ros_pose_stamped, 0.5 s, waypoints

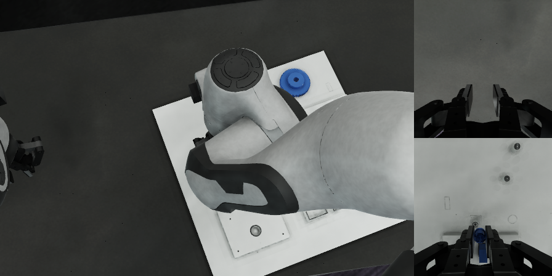R 447 -66 62, 0 0 -100, 18 -98 0, 13. L 430 290 181, 0 0 -100, 18 -98 0, 26. Camera 157 26 1007, 31 -6 -95, -18 -98 0
right_pose: {position: {x: 0.4468, y: -0.0662, z: 0.0620}, orientation: {x: 0.996, y: 0.091, z: -0.002, w: 0.001}}
right_gripper: {position: 0.0132}
left_pose: {position: {x: 0.4299, y: 0.2904, z: 0.1812}, orientation: {x: 0.996, y: 0.090, z: -0.001, w: 0.000}}
left_gripper: {position: 0.0258}

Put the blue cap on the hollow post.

right_pose: {position: {x: 0.4499, y: -0.0618, z: 0.0535}, orientation: {x: 0.996, y: 0.091, z: 0.003, w: 0.000}}
right_gripper: {position: 0.0000}
left_pose: {position: {x: 0.4298, y: 0.2904, z: 0.1811}, orientation: {x: 0.996, y: 0.089, z: -0.001, w: 0.000}}
left_gripper: {position: 0.0262}
